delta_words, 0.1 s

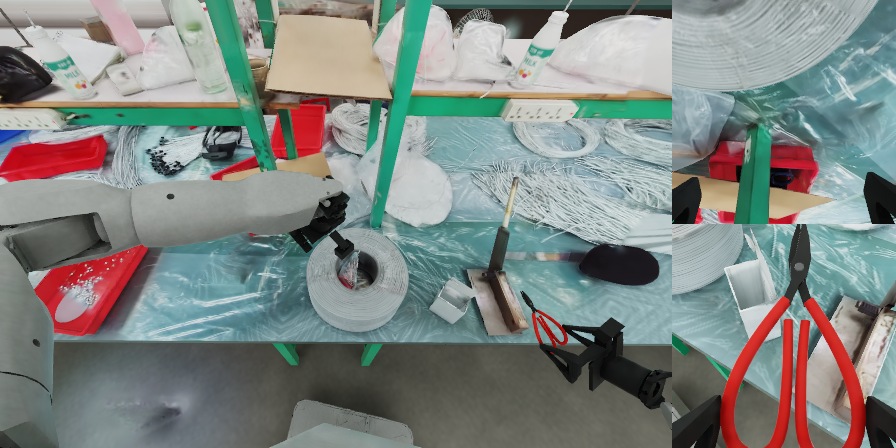R 503 650 145, -39 61 69, 87 1 49, 77. L -58 609 402, -22 95 21, -71 -1 -70, 89. Base. Head 12 54. Camera 886, 0 81 58, 100 0 0

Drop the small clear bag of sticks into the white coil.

R close 40 L right 0 open 1 B503509509
